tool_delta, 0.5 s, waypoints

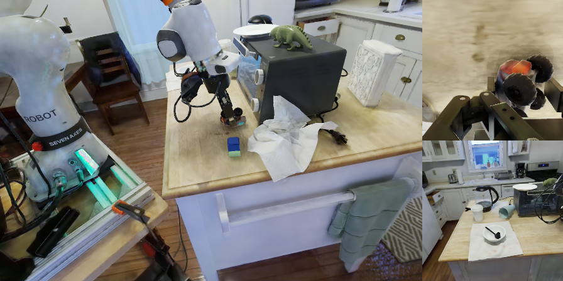R 22 370 590, 25 97 -1, -13 5 99, 59. Camera 392, -7 61 79, 99 12 0

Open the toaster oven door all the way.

R502500497500500500460
